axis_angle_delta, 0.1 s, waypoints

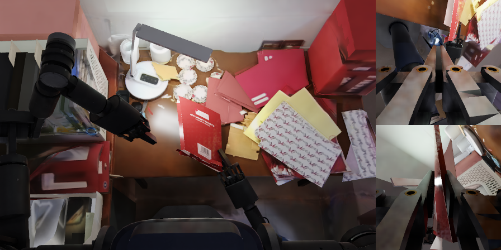R 335 -114 112, 86 47 20, -21 68 -70, 12. L 322 95 345, -12 -48 -87, 32 -85 42, 0. Camera 54 0 1205, 34 -1 -94, -2 -100 0

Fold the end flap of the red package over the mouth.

right position: -0.5 -0.1 -0.3; rotation: -0.96 -0.12 -0.23 2.9; gripper: 0.0
left position: 0.1 1.6 -0.3; rotation: -0.89 -0.09 -0.44 0.3
